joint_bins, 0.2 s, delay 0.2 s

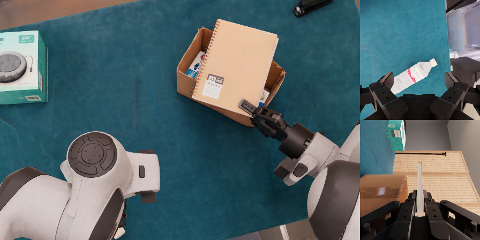R joints -12 11 -22 -159 105 88 55, 440 -255 192, 74 67 2, -3 0 100, 9. L joints -29 -31 -5 -156 -3 125 22, 300 53 245, -1 0 -100, -99 12 1, 85. Camera 118 -33 1252, 29 -6 -95, -21 -98 0

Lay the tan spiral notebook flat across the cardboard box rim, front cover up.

129 128 127 128 128 128 129 0 128 128 128 128 128 128 128 255
